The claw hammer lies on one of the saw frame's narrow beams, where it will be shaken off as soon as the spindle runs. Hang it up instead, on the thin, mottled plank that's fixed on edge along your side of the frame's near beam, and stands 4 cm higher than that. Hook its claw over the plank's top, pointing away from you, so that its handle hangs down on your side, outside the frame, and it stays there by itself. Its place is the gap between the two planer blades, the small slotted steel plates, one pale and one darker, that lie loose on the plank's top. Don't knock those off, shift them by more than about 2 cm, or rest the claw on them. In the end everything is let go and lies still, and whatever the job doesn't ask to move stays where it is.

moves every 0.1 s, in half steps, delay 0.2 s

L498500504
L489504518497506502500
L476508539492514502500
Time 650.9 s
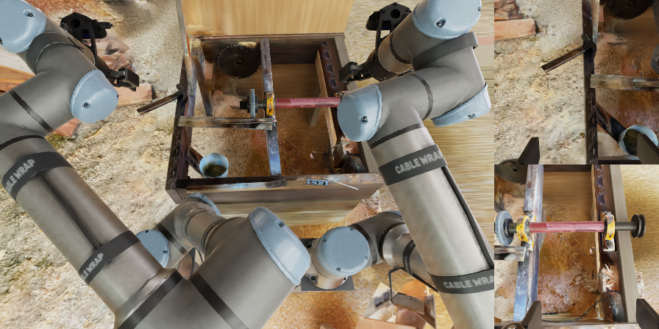C561 R572631379501589546600498501087 L414631377499589546600500503088

L462516566487524505500
L449528596482534508500
L439546627478544510500
L436570657475554512500
L435600685470560512500
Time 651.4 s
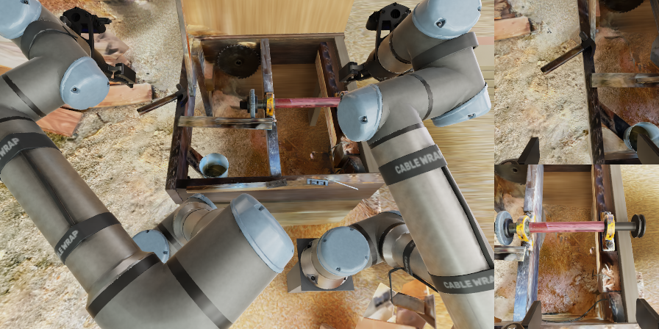C561 R572631379501589546600498501087 L410633384501591542600502494088

L444632708469568513500
L459612666475552509500
L473640677474556510500
L488668684474560510500
L495638648480548509500
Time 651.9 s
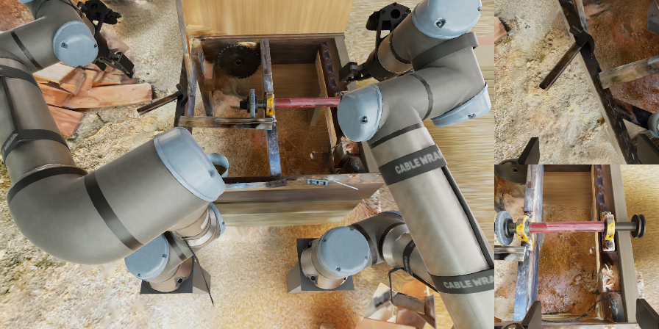C561 R572631379501589546600498501087 L401649412506596526592504462088

L509670661478554510500
L523696664476556511500
L524662629482546508500
L535686632480550509500
L545700626479550507500
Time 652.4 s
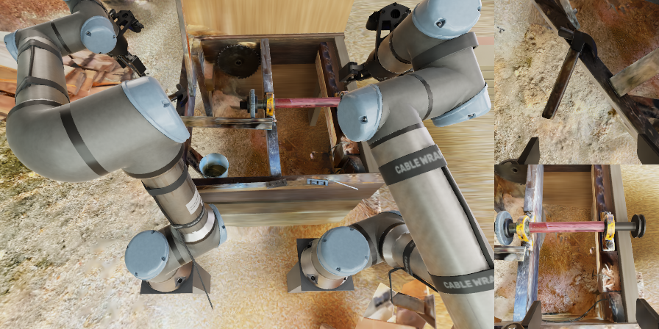C561 R572631379501589546600498501087 L401671434507599513580503440088

L556714622477552508500
L547670593483540507500
L548662579485536506500
L542638561487530505500
L536612546490524503500
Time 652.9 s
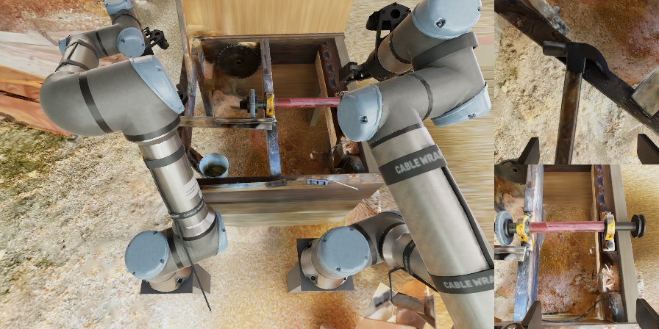C561 R572631379501589546600498501087 L408702453504600500561498421088

L525578532493518504500
L516548521497510502500
L509524511498506501500
L504512507
L502504503
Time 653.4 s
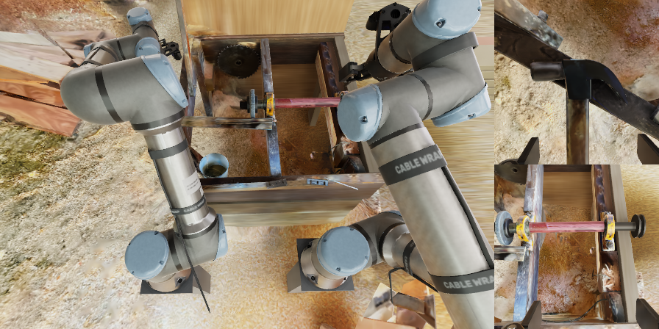C561 R572631379501589546600498501087 L412715458503600496553495415088

hold
hold
hold
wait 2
R495500503496508500486 L501508506500500500472
R491500505493514500486 L503516510500500500472
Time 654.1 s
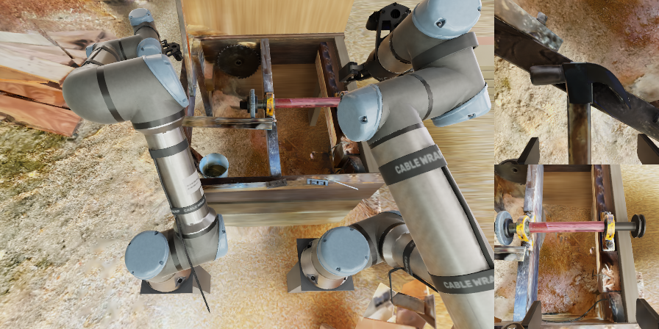C561 R572631379501589546600498501087 L412716459503600496552495415088

R480500509484528500486 L505526513500500500472
R473500513478540501490 L507534512
R466500517472548500500 L506538510500500500481
R462500517470554501500 L504542507
R460500518469558499500 L503542505
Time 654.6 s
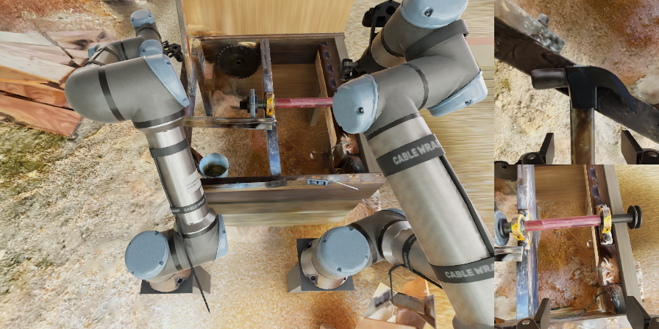C561 R570631380505591541600498491073 L413719460503600496552495415062

R458500519468558500500 L504544502
R458500519467560498500 L503546501
R458500519467560498500 L503546501
R457500518468560500500 L502542499
R457500518468560500500 L502540499
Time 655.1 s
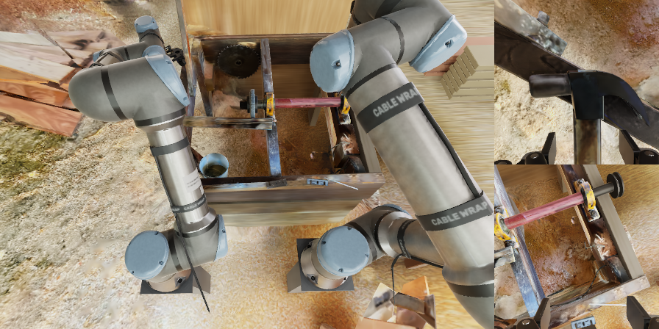C561 R563631383515597520591494460073 L413725461502600496552495415061

R455500519468560500500 L502534499
R455498519468560500500 L502530499
R456498520468560500500 L501522497499500498460
R456498520468560500500 L501514497499500498460
R456500520465560499500 L501510497499500498460
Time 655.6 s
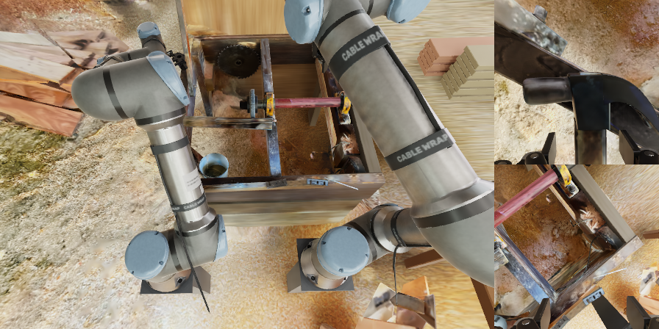C561 R557631386518598500577486438073 L414730462502600496552495415061

R456500520465560499500 L501506497
R455500519465560499500 L499504498500500500460
R455500519466560501500 L499504498500500500464
R455498519468560500500 L499504498500500500470
R456498520468560500500 L499504498500498500470
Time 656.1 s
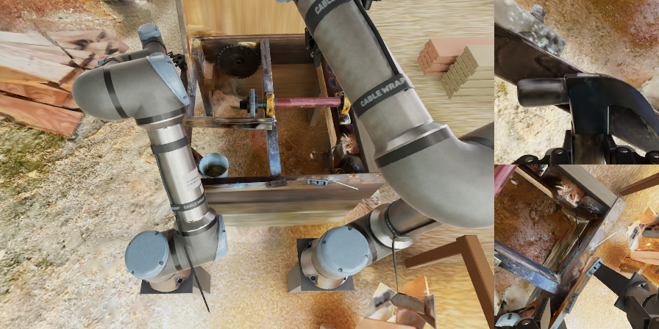C561 R550631389514596476552472419073 L414731462503600496552495414030

R458490519468560500500 L499494498500498500470
R460484518468560500500 L499486498
R462476517466560501500 L501474497
R463472516466560501500 L501462497
R465470515466560501500 L500452500
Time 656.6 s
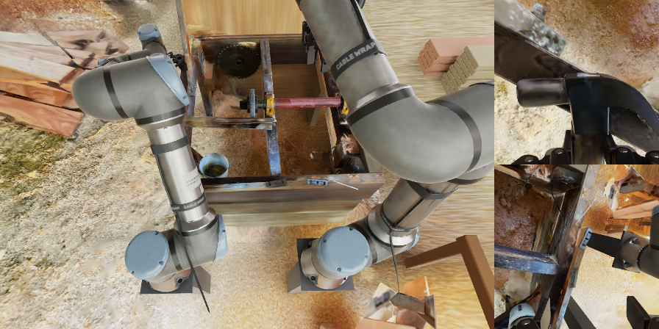C561 R544630391504591459529459413073 L414731461503600496552495415030

R465468515465560499500 L499446503
R465468515465560499500 L499444503
R463468516467560498500 L499444503
R464468518470552501500 L499444503
R464468518475546501500 L499444503
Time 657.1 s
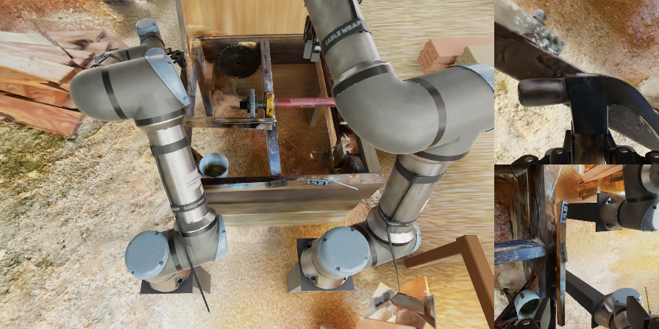C561 R539626394488582444502444417073 L414726461503600495552494415030

R474476515482532501500 L499456503
R483482510488520500500 L499466503
R490490506493510500500 L499478503
R495494503 L499484503
L499488503
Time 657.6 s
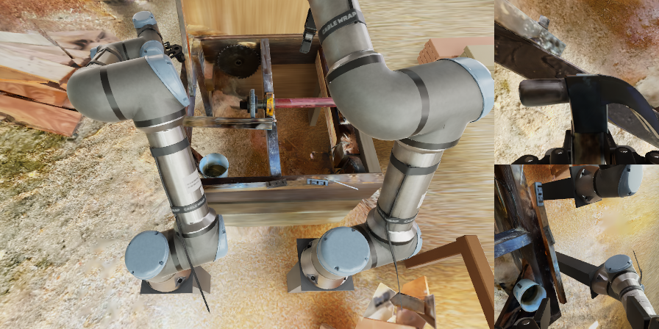C561 R534621396476575439485435426073 L414719461503600495552494415030

L499490503
L499492503
L500494500
hold
hold
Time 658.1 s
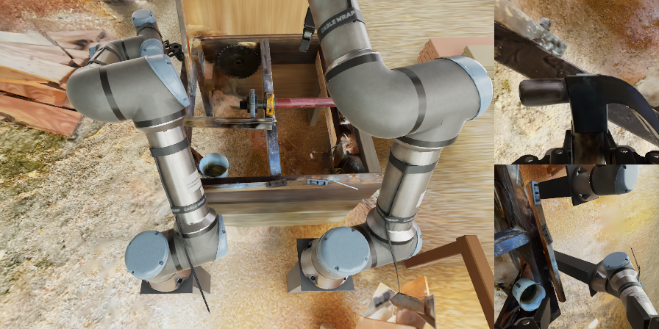C561 R534621396475575438484434427073 L414718461503600496552495415030

hold
hold
L500504500
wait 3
L502496496
L511474487502498496490
L523442473504494495490
L541402451508490491490
L558364425511486487490
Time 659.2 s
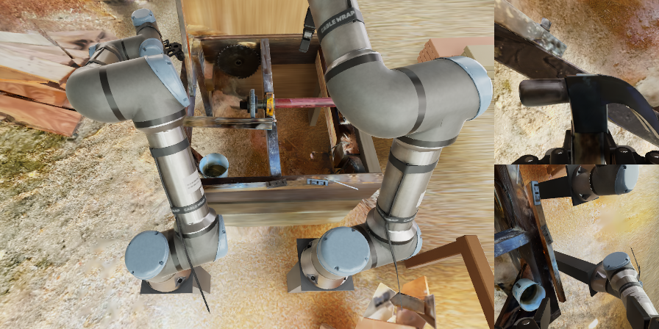C561 R534621396475575438484434427073 L414717461503600496553495415030

L577334398513482483490
L595310372516478479490
L579348392512482484490
L590342372513480483490
L602338349516478479490
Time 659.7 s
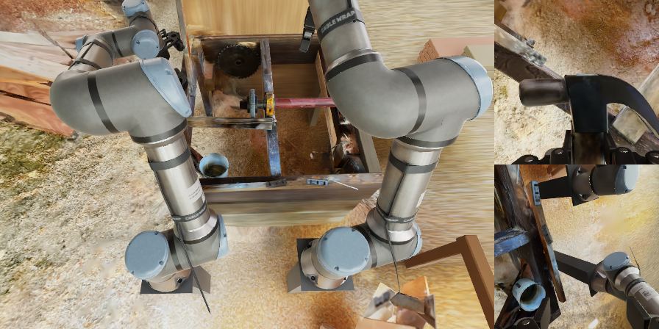C561 R534621396475575438484434427073 L423697450510599502558496419030

L623330316518476476490
L601366347514480480490
L613372327514480476490
L622382310515478473490
L599412346511482480490
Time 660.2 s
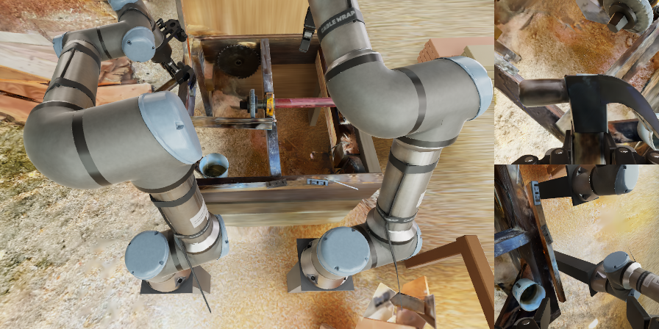C561 R534621396475575438484434427073 L438673428520597512567496426030

L611416328512480477490
L619430314513480474490
L631440298514480471490
L635456289514478469490
L631474295513480470490
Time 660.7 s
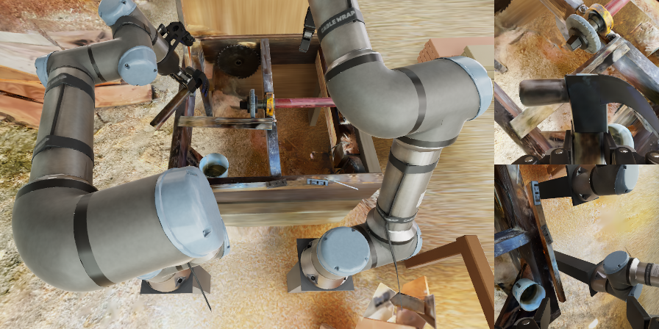C561 R534621396475575438484434427073 L455658402530593521573492433030

L623492312511482471490
L610506335510484473490
L594516363509486476490
L574520393507490480490
L553518423505492485490
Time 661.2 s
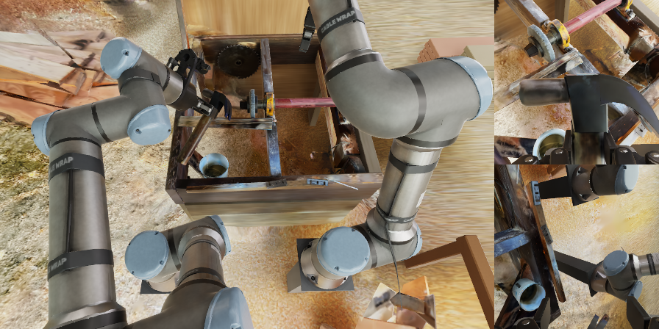C561 R534621396475575438484434427073 L475654370542585531578484440030

L534512451502496492490
L518508471501498495490
L510504485
L507502492
L502502496
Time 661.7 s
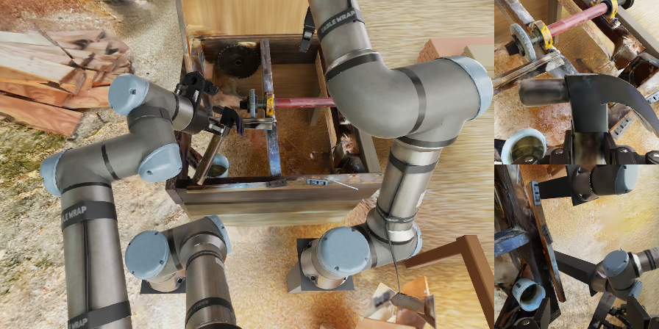C561 R534621396475575438484434427073 L481656362545582534579481442030

hold
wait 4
R490506499500502500500
R463518496497508499500
R421538488492518498500
R377560474486528496500
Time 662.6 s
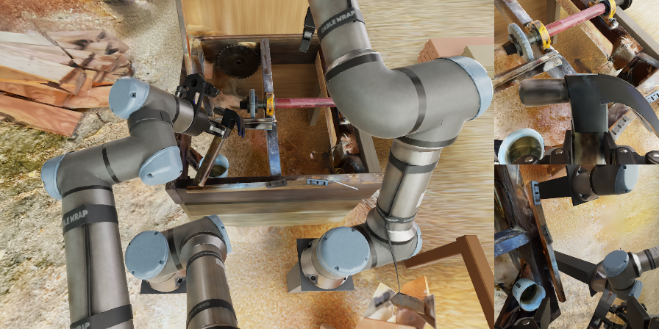C561 R533621396475574438484434427073 L482657361546582534579480442030

R338580455479536496500
R309598432474542494500
R297610407466546494500
R298614385461546492500
R312612370458544492500
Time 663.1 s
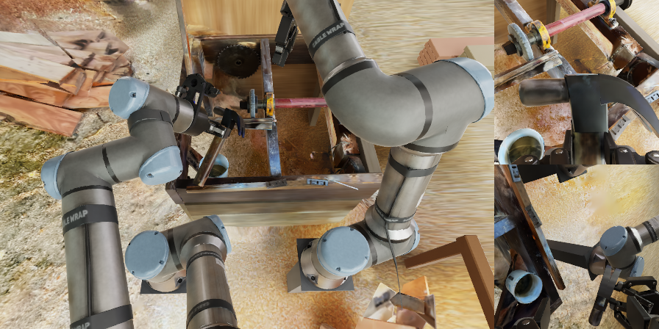C561 R511632391466569436471428437073 L482657361546582534579480442030

R338604367460540491500
R371588376463532491500
R408566401471524494500
R442542432481514495500
R467524459489508497500
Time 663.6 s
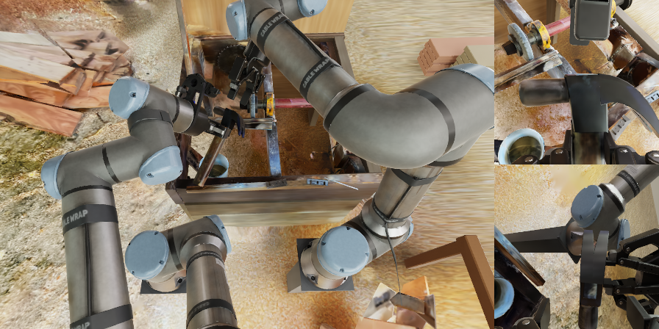C561 R486648372455557432456419461073 L482657361546582534579480442030

R485512478495504499500
R494504490
R497502495
hold
hold
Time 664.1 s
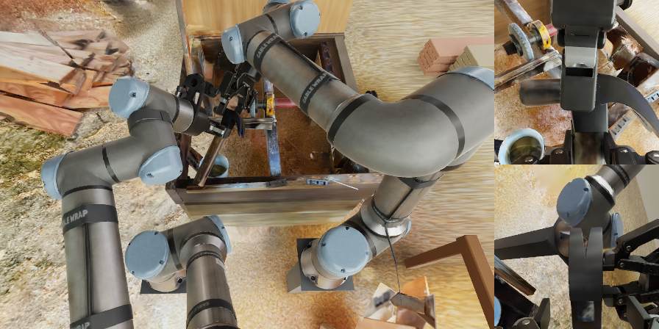C561 R483651368453555431454418466073 L482657361546582534579480442030

hold
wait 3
R503500501
R503502501500500500460
R504502500500500500460
R504502500500500500460
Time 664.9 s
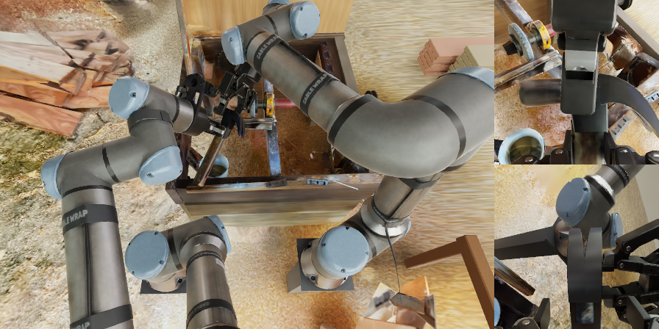C561 R482651367453555431454418466073 L482657361546582534579480442030

R504502500
R504502500500500500460
R504502500500500500460
R504502500500500500466
R502502499500500500466
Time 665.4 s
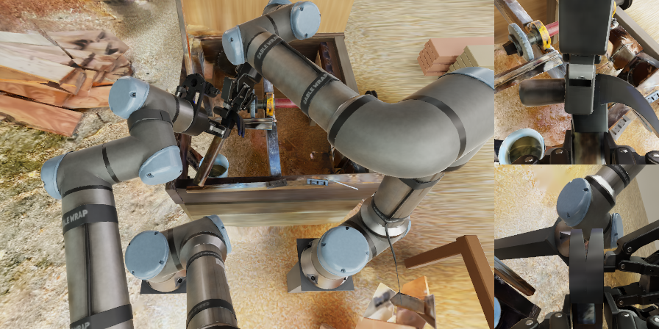C561 R483651367453555431454418466033 L482657361546582534579480442030

R500502500500500500473
R500502500500500500473
R500500500500500500473 L500498500500500500540
L500498500500500500540
L495488496500500500540
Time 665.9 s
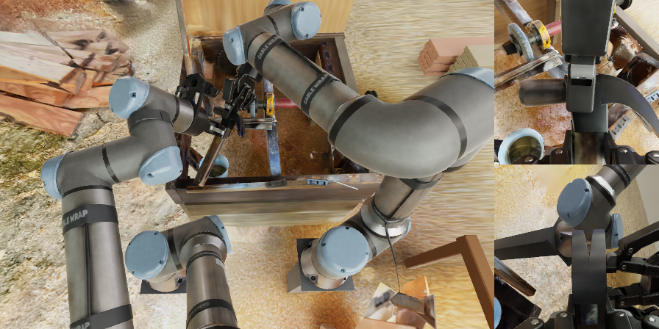C561 R483651367453555431454418466026 L482657361546582534579480442030

L489480493500500500540
L484470488500500500540
L482468485500500500540
L478464482500500500524
L478464482500500500518
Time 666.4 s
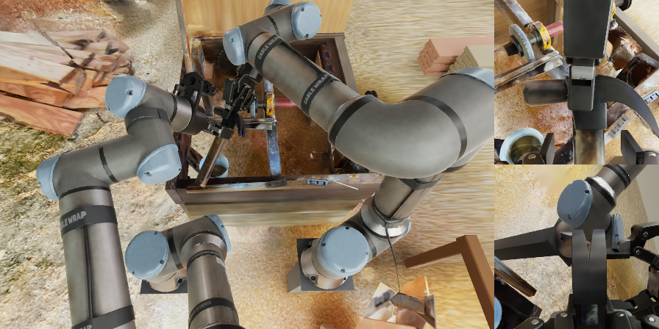C561 R483651367453555431454418466026 L481654360546582535579480442067

L478462482500500500517
L478462482500500500509
L485472486
L490480490
L494490494
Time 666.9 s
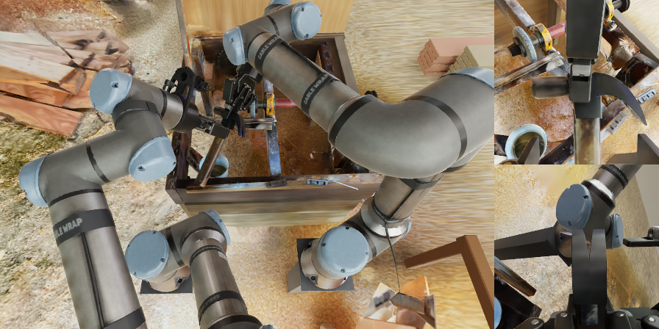C561 R483651367453555431454418466026 L477649358546582535579481442088

L498496497
hold
hold
hold
R502502496503498501490
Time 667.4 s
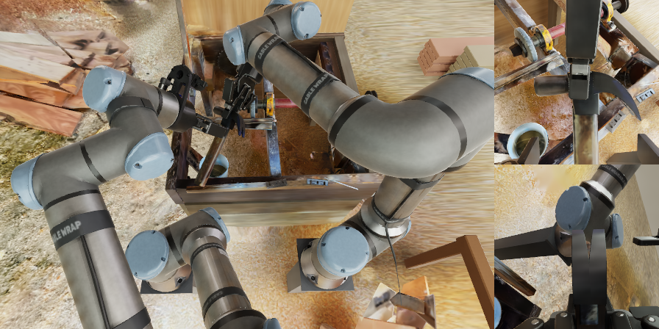C561 R483651367453555431454418466026 L477647357546582535579481442088

R508504486506492503490
R517510469514484508490
R528516449524472514490
R541524430534460520490
R554532414544448525490
R568542398552436530490
R582552390558426533490
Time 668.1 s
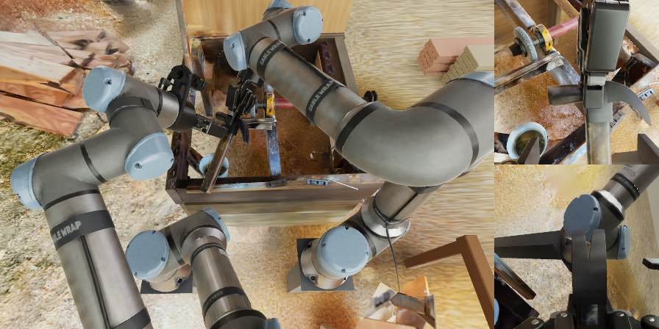C561 R486653362457558431462419455026 L477647357546582535579480442088

R594564386565416537490
R605576386567406540490
R613586391570398541490
R620598399570392541490
R624606410570386541490
